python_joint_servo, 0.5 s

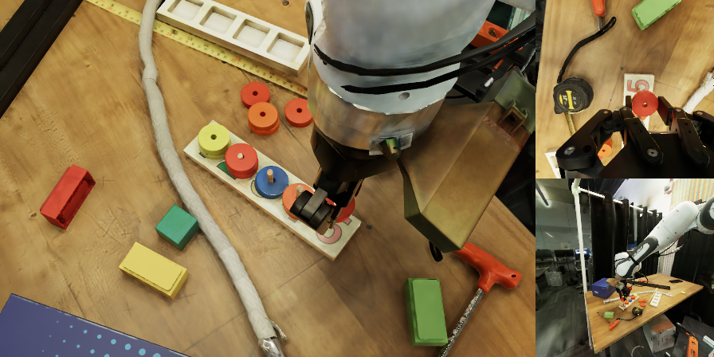R joints 14 13 -3 -122 -1 135 98, 560 112 83, 0 0 -100, 100 8 0, 36. Camera 763 201 546, -34 -30 -89, -66 75 0
arm.servo_j([0.247, 0.219, -0.047, -2.123, -0.010, 2.349, 1.704])
arm.gripper.move(0.036)

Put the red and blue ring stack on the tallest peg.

arm.servo_j([0.247, 0.227, -0.047, -2.129, -0.010, 2.364, 1.703])
arm.gripper.move(0.025)
